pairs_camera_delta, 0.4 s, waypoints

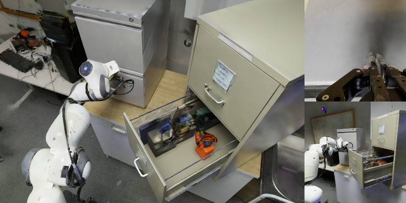R -205 -140 1195, 25 0 97, -92 -30 24, 0. Camera 1113, 0 -64 -77

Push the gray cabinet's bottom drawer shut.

position x=+6 y=-12 z=+14 rotation rx=-0.5 ry=-0.5 rz=-1.0 grip=+1
